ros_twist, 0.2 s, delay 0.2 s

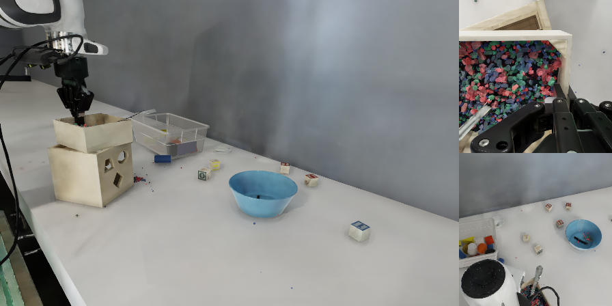R 289 61 189, 1 0 -100, -23 97 0, 5. Camera 66 -736 362, 67 67 -32, 71 -70 5

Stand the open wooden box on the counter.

twist: {linear: {x: 0.000, y: 0.000, z: 0.000}, angular: {x: 0.00, y: 0.00, z: 0.00}}
gripper: {position: 0.000}
